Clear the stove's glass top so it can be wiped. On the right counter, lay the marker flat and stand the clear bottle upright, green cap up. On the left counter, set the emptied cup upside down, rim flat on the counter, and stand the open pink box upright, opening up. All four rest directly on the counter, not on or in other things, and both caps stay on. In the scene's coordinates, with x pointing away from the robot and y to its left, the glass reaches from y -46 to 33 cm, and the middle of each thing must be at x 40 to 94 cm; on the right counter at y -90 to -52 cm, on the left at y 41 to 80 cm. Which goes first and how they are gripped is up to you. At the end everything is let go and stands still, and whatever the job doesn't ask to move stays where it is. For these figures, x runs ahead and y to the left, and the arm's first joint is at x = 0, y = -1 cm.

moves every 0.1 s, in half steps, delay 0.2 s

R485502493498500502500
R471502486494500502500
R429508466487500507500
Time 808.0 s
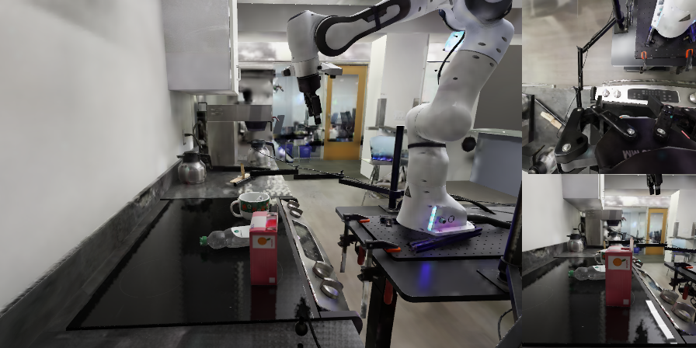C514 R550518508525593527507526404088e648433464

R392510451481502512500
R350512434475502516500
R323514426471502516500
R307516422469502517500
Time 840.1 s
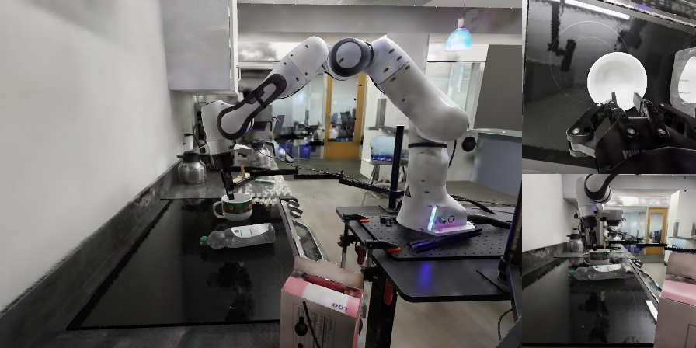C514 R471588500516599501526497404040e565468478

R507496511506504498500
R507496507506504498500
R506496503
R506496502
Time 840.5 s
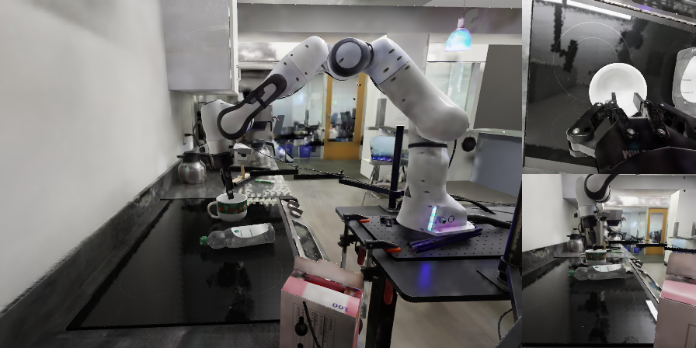C514 R470587502516599504525499403040e565468478

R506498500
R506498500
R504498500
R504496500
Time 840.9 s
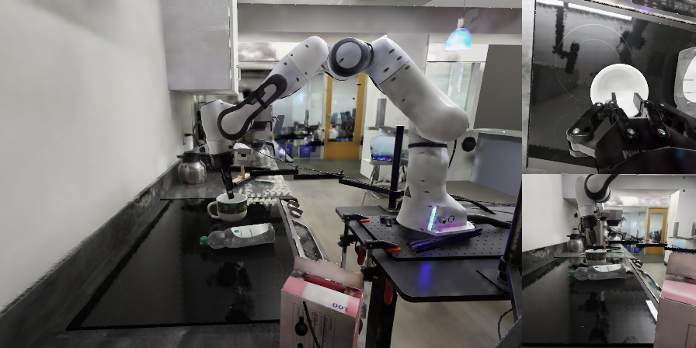C514 R471587502517599505524500403040e565468478

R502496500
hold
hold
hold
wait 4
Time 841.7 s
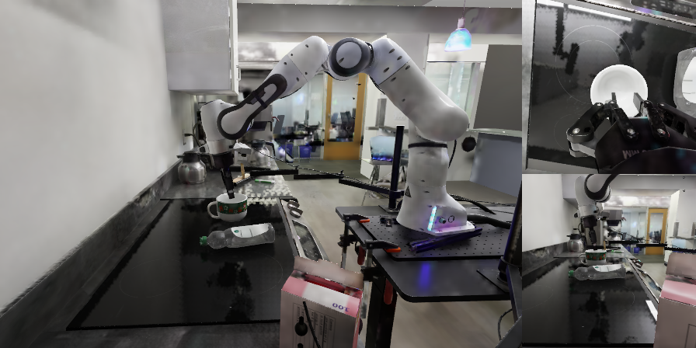C514 R471587502517598504524500403040e566468478

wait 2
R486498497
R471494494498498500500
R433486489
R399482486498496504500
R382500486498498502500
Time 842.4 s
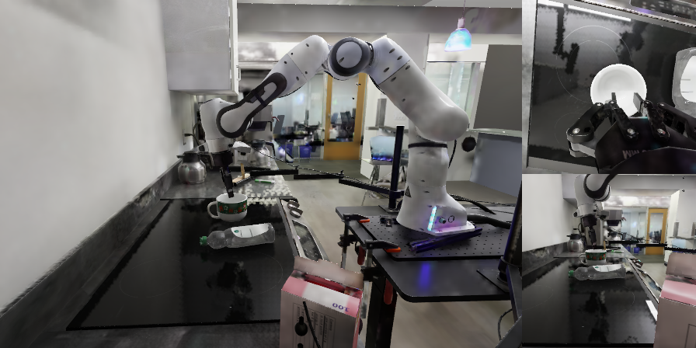C514 R469584501517598504525500403040e564470478

R380522486
R403542490500502498500
R421554494
R446548498
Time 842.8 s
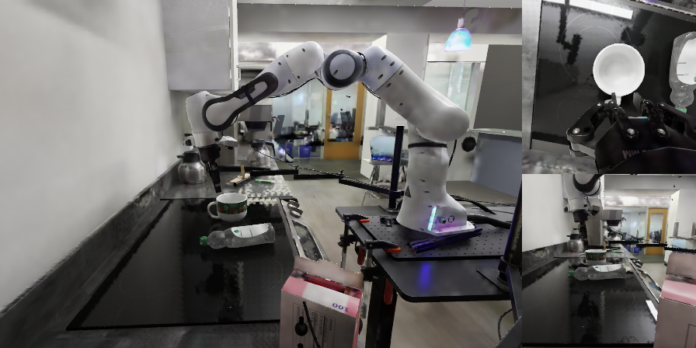C514 R456581499517598504526500403040e559479477

R460534501
R472520500
R480512500
R484508497
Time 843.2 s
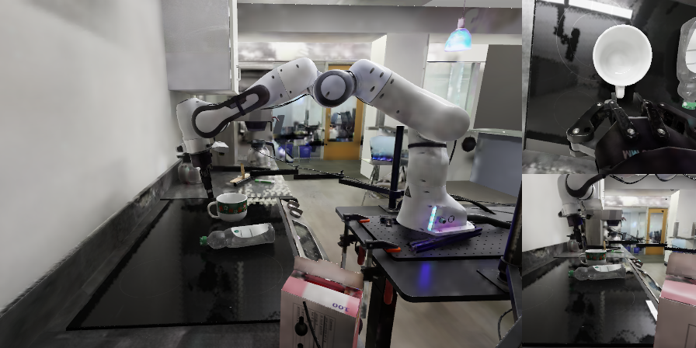C514 R451586499518598504525500403040e555490477

R486510497
R490512497
R492512497
R496508498
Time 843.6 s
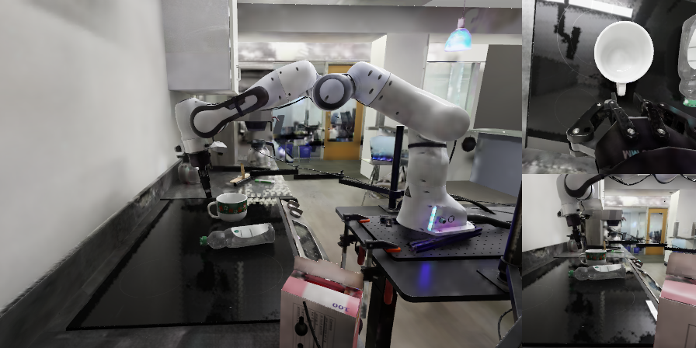C514 R450586499518598504525500403040e554493477

hold
hold
R502496500
R502496500
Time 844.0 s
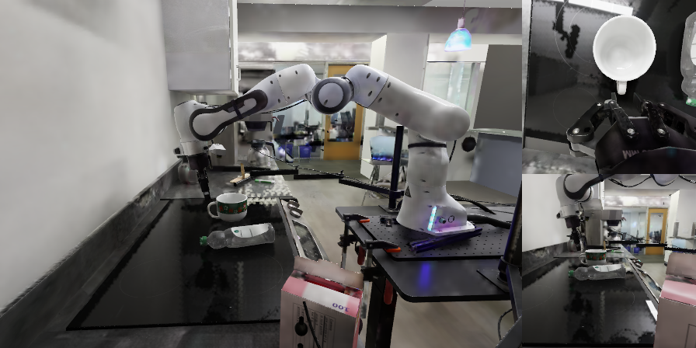C514 R449587499517598504525500403040e553495477

R504498500
R504498500
R504498500
R504498500
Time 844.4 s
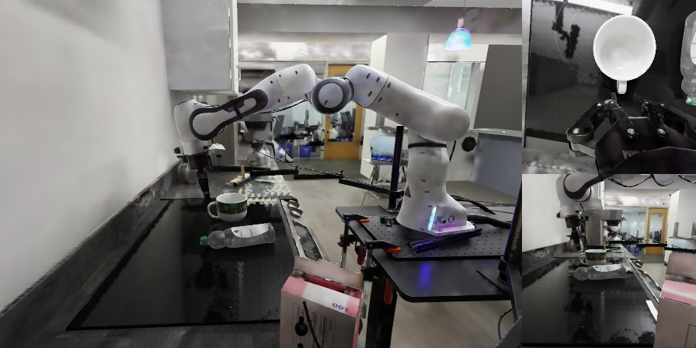C514 R449587499517598504524500403040e553495477

R504498500
R504498500
R506514500
R508528499
R514560501
R514584503
R510584503
R504574504
R498546504
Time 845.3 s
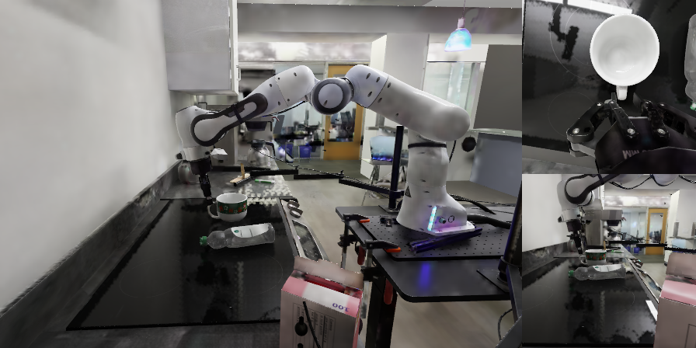C514 R452595499519598504525499403040e553496477

R494524502
R490510503500498506460
R490506503500498506460
R492506503500498504463
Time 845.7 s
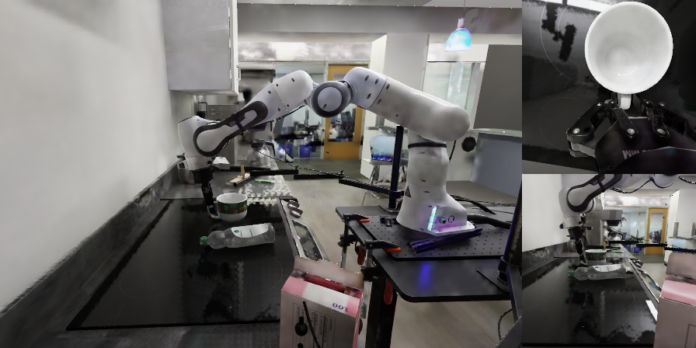C514 R453600499519598504525499403036e553497477

R494506500500498504473
R496506500498498504483
R496506500498498504483
R498494500498498502483
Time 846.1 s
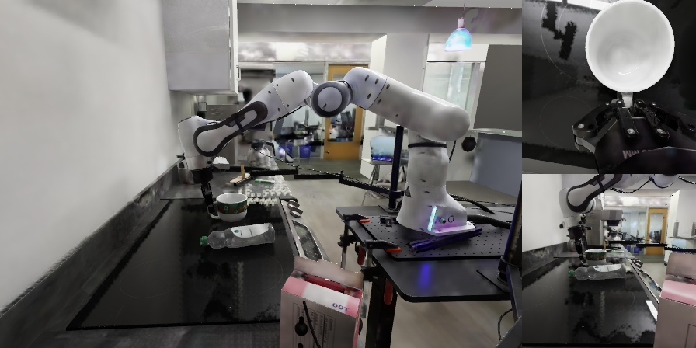C514 R452600499518598504525500403017e553497477

R500482500
R508446503
R516410505
R535374507
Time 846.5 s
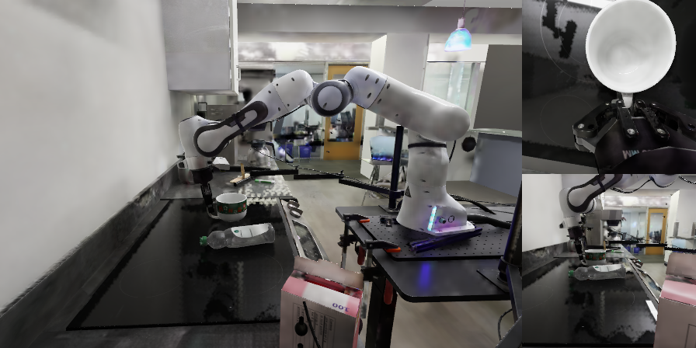C514 R452600499517598505525500403017e554495477

R551348508
R557352505
R558366501
R552398496498498494490
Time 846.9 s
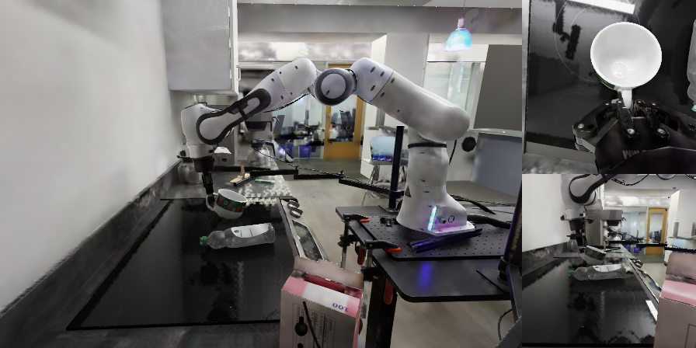C514 R453588501515599505525501403017e556487478

R546424492497498492490
R535450491497498492490
R525466492498498494490
R520472494
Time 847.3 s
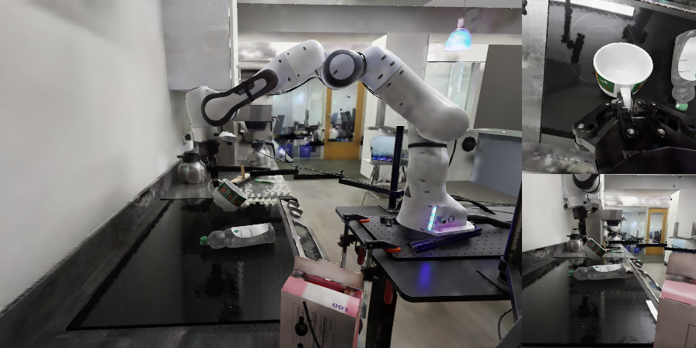C514 R457576502515599505525501403017e561476478

R516474495
R512472495
R508468495
R508470497
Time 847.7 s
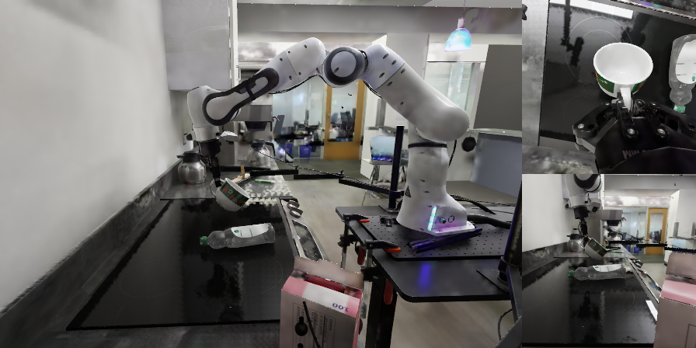C514 R459575502516599505525501403017e562474478

R508476497
R506488500
hold
R500508502
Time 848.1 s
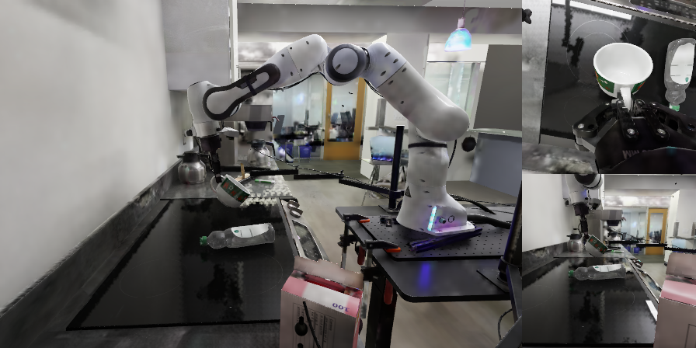C514 R460571501516599504525500403017e563472478

R500510502
R496506502
R494504502
R494502502
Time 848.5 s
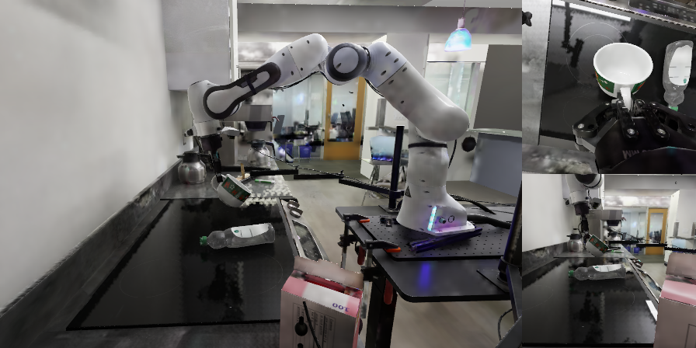C514 R461571501517598504525499403017e563472477

R494502502
R494502502
R494502502
R494502502
R493498487500496502490
R494494472500494502490
R494484430500484506490
R497472394499476508490
R506456349499466512490
R515444322497462514490
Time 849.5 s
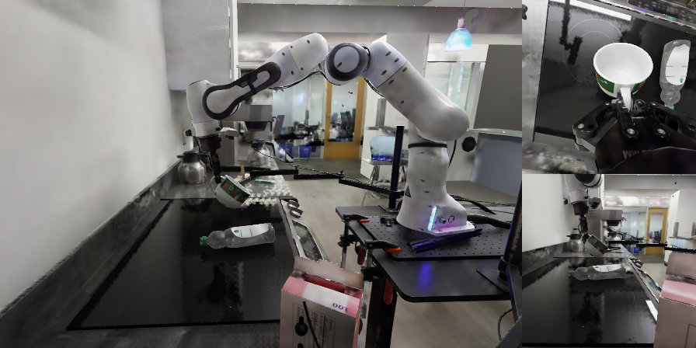C514 R459571494515599503531498405017e564470475

R525434311497458514490
R531432311495456514490
R535444317493452517490
R535458320490450519490
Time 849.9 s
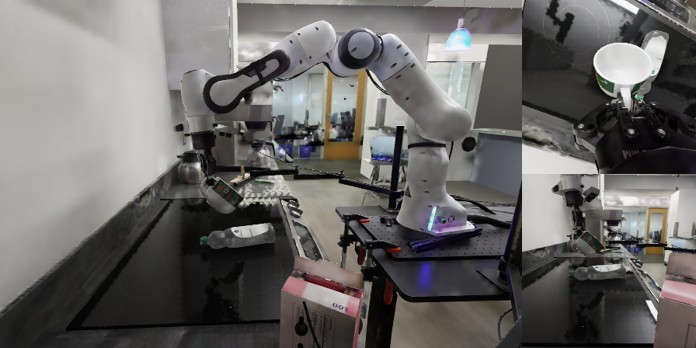C514 R457565468509600503548498412017e567464469

R540484322484448523490
R542504322478446528490
R545520320470448529490
R547526320466448527490
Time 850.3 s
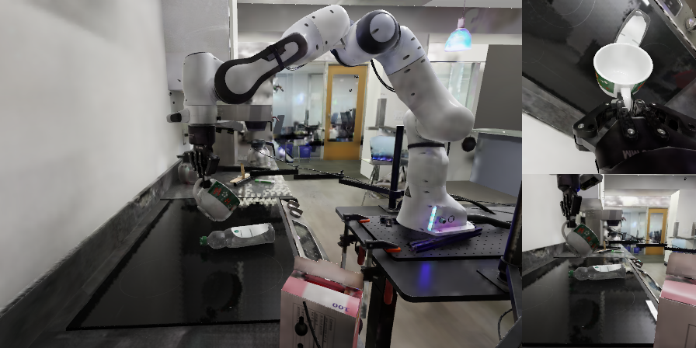C514 R459559438498600497570499428017e573457462

R547528320464450525490
R544526322462450523490
R539524320459452519490
R531528319457452518490
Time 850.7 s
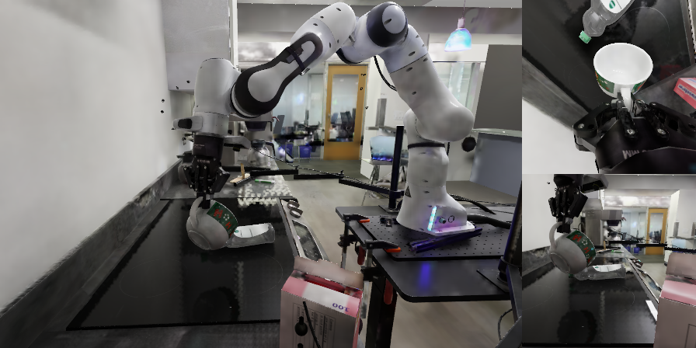C514 R464564408489597478587499452017e575455460

R523534315453452516490
R517538312451454512490
R509538323452458508490
R500534329452462506490
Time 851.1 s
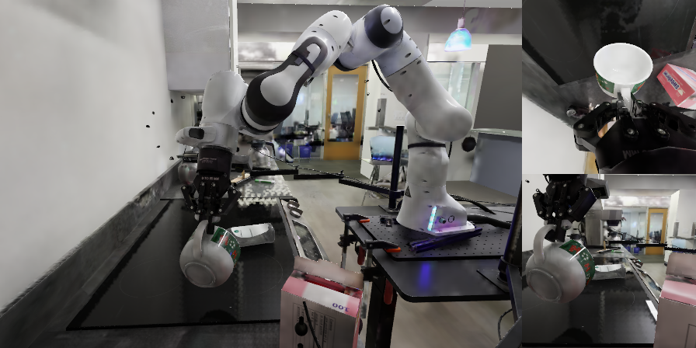C514 R472568376492588454598499481017e569461460

R492530354456470504490
R488526377460476501490
R483534421462486499490
R484542457464492497490
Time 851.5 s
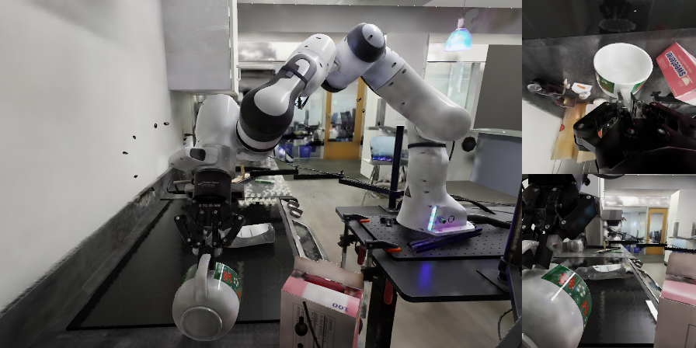C514 R475573354501578438600500502017e561474460

R485542507466498497490
R486538543466502497490
R486518569468504497490
R500500500500500500490
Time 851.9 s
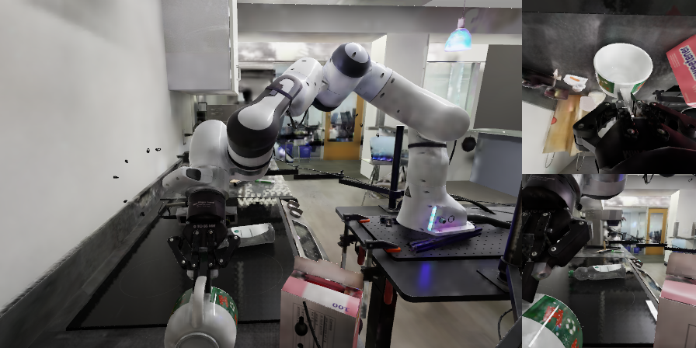C514 R474580353505569427600500507017e556484464

R500500500500500500490
R508502481
R510502481
R507502489
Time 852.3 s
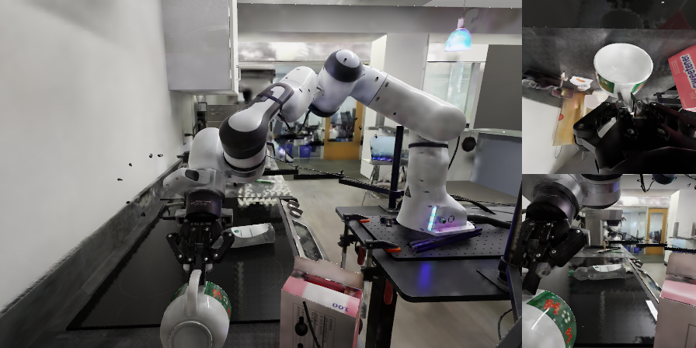C514 R471579356504566425600501506017e555487469

R505504494
R504504496
R504504496
R504500496
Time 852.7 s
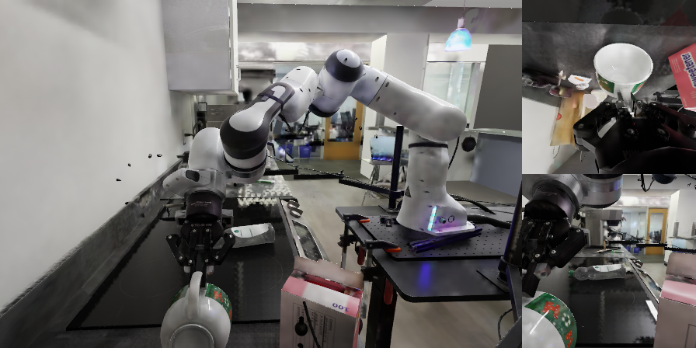C514 R472580355504567425600502507017e555487468

R504500498
hold
hold
hold
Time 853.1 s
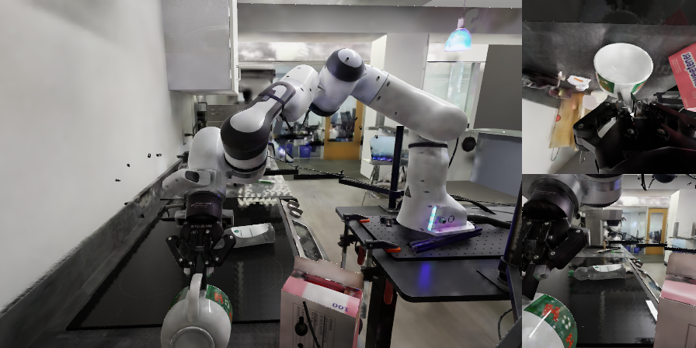C514 R472580354504568427600501507017e555487467

hold
hold
hold
hold
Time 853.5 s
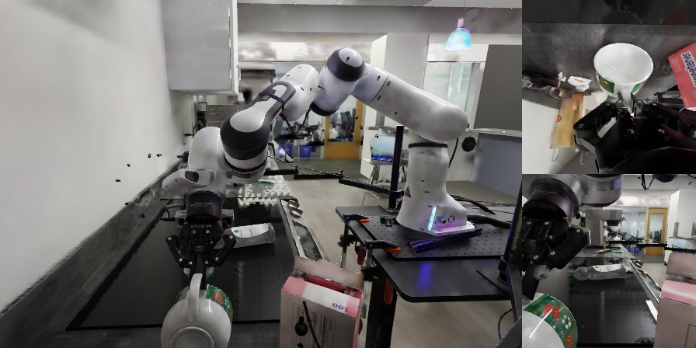C514 R472580355504568427600501506017e555486467

R503500514496500500490
R502500528490500499490
R500500552482500499490
R502500572474498500490
R501500588472498500490
R502502594470496500490
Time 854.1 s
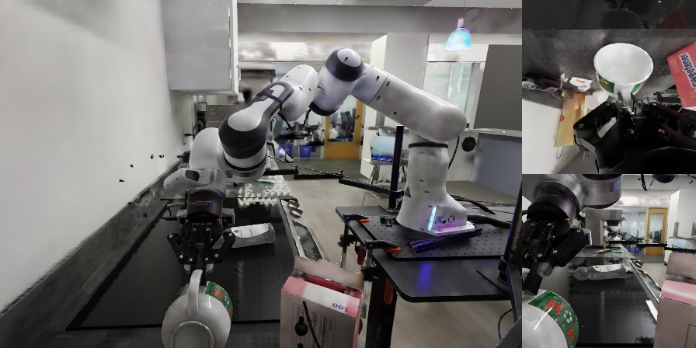C514 R471580360503565424600500504017e555487472

R502508600476496500490
R503516604482496501490
R501532606488498501490
R499544608490498503490
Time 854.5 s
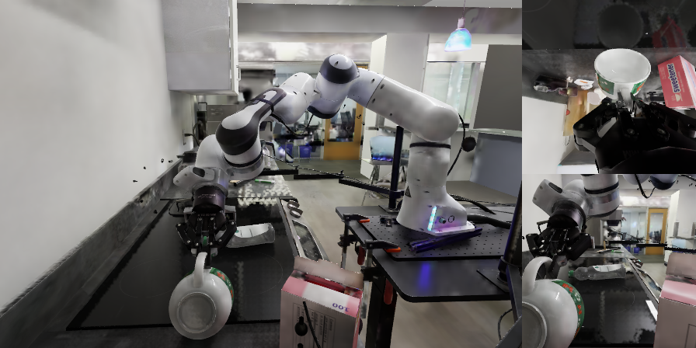C514 R471581376504558418600499504017e557489485

R499558584492498503490
R499574564496496504490
R505586508502496504490
R508594455510494503490
